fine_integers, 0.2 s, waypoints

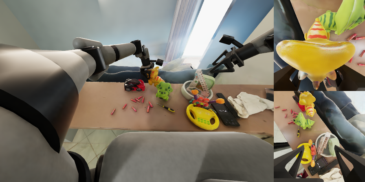R 458 -339 254, 34 43 -84, 79 -61 0, 89. L 583 -37 109, -13 -31 -94, -93 38 1, 69. Base. Camera 64 61 491, 69 -1 -73, 0 -100 0
45820,-33939,25396,-25041,-12364,-7508,8880,58298,-3656,10872,15805,-23544,2727,6920,0,0,0

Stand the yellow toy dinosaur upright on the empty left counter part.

45821,-33940,25398,-25051,-12356,-7511,8879,57611,-918,11969,17144,-22728,2833,6282,0,0,0
